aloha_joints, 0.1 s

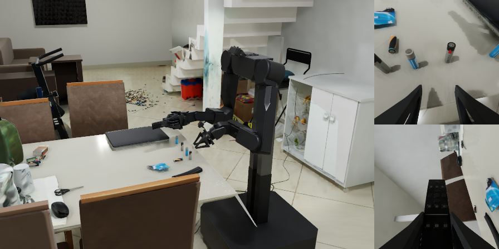R joints -6 0 15 -97 -104 -12 14, 482 -24 172, 85 52 8, -4 21 -98, 35. L joints 16 -20 -81 108 20 71 -33, 328 25 39, 82 -17 -55, -19 -98 2, 45. Camera 994 1682 813, -33 -88 -34, -94 35 0
[0.287, -0.342, -1.422, 1.884, 0.342, 1.243, -0.576, 0.45, -0.113, -0.005, 0.270, -1.699, -1.821, -0.212, 0.237, 0.35]

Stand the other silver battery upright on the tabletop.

[0.459, -0.384, -1.374, 2.081, 0.226, 1.302, -1.121, 0.46, -0.125, 0.017, 0.301, -1.698, -1.849, -0.210, 0.215, 0.00]
